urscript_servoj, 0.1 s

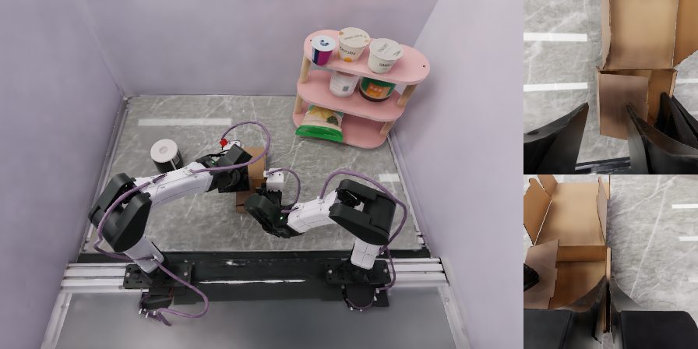R joints 65 102 40 19 58 38, 268 -36 63, 93 1 -36, 0 -100 0, 6. L joints -45 92 59 -28 -15 -43, 274 68 91, 51 -14 -85, 0 -99 17, 50. Camera -187 17 949, 51 -3 -86, -2 -100 3
servoj([1.1279, 1.7743, 0.6904, 0.3333, 1.0048, 0.6649]) # right
rq_move(236) # right
servoj([-0.7814, 1.6056, 1.0253, -0.4916, -0.2637, -0.7481]) # left
rq_move(109) # left

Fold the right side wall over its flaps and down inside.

rq_move(255) # right
servoj([-0.8095, 1.6568, 1.0122, -0.4463, -0.3038, -0.7786]) # left
rq_move(106) # left
